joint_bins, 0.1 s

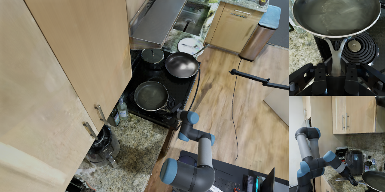R joints -255 -100 137 -150 -54 -54, 373 -326 220, 64 -16 -75, -24 -97 0, 16. Camera 152 326 1603, 29 -42 -86, -82 -57 0

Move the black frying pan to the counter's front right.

147 125 134 115 106 158 1
